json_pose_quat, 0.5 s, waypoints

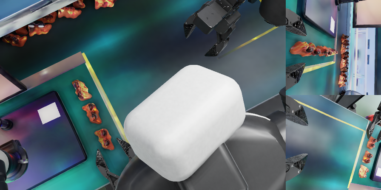R 290 -206 193, -13 40 -91, 95 30 0, 68. L 163 154 20, 97 6 -23, 6 -100 0, 63. Camera 95 66 1165, 14 -7 -99, -46 -89 0
{"right": {"position": [0.290, -0.206, 0.193], "rotation": [0.173, -0.578, -0.788, -0.127], "gripper": 0.068}, "left": {"position": [0.163, 0.154, 0.020], "rotation": [0.018, -0.783, -0.025, -0.621], "gripper": 0.063}}

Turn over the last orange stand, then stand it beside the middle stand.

{"right": {"position": [0.291, -0.206, 0.193], "rotation": [0.173, -0.577, -0.788, -0.128]}, "left": {"position": [0.116, 0.152, 0.081], "rotation": [0.019, -0.783, -0.024, -0.621], "gripper": 0.065}}
